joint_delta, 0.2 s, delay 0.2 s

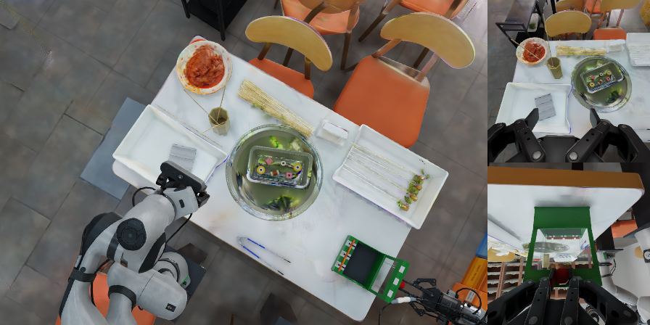R joints -33 31 -14 -103 41 75 26, 420 -459 184, -9 90 -43, -100 -8 3, 27. L joints 3 -64 6 -160 4 124 6, 350 331 402, 48 1 -88, 0 -100 -1, 90. Camera 352 144 1475, 12 8 -99, 52 -85 0

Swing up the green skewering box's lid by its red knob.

R482550501553510496483498
